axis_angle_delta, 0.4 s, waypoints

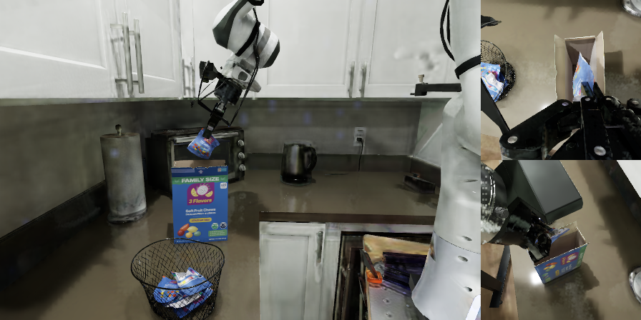R 599 -196 336, 37 34 -87, 48 -87 -13, 4. Camera 204 519 447, 36 -90 -23, -93 -37 0

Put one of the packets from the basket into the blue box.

position: -1.1 0.7 -3.7; rotation: -0.82 -0.56 0.11 7.4; gripper: 0.0
